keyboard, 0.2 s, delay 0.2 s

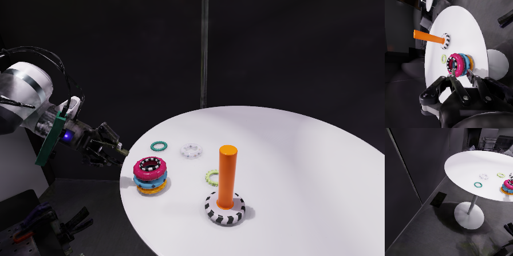R -206 380 520, 84 54 -7, -54 83 -15, 38. Camera 481, -1 48 88, 100 2 0

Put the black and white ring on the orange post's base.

> d6 r4 w3 k8 q1 j3 z43
